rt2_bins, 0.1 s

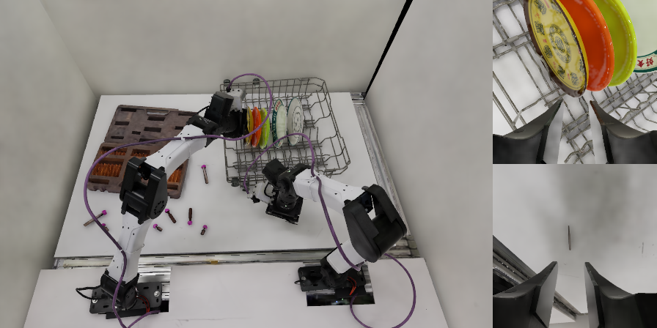R 194 -216 50, 1 1 -100, 92 -38 1, 30. L 490 -78 140, 56 -55 -62, -46 -83 31, 31. Camera -166 -9 984, 52 -7 -85, -10 -99 2

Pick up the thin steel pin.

0 128 128 128 128 129 128 167 128 128 128 128 128 128 164
